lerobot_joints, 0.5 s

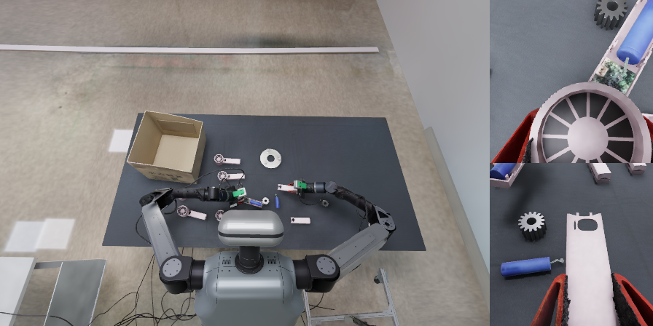R joints 13 115 -76 42 -33 -84, 399 -250 100, 15 82 -56, 99 -13 7, 32. L joints -16 144 -54 38 57 -18, 350 37 90, 14 -55 -82, -97 -24 0, 58. Camera 73 28 1246, 39 -2 -92, -1 -100 2
{"right_j1.pos": 12.5, "right_j2.pos": 115.1, "right_j3.pos": -75.7, "right_j4.pos": 41.8, "right_j5.pos": -33.2, "right_j6.pos": -84.1, "right_grip.pos": 33, "left_j1.pos": -15.6, "left_j2.pos": 144.3, "left_j3.pos": -53.9, "left_j4.pos": 37.8, "left_j5.pos": 57.0, "left_j6.pos": -17.9, "left_grip.pos": 59}

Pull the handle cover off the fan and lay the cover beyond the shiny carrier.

{"right_j1.pos": 12.6, "right_j2.pos": 132.6, "right_j3.pos": -125.5, "right_j4.pos": 59.7, "right_j5.pos": -65.2, "right_j6.pos": -110.3, "right_grip.pos": 0, "left_j1.pos": -15.5, "left_j2.pos": 144.3, "left_j3.pos": -53.5, "left_j4.pos": 38.0, "left_j5.pos": 57.2, "left_j6.pos": -18.1, "left_grip.pos": 17}
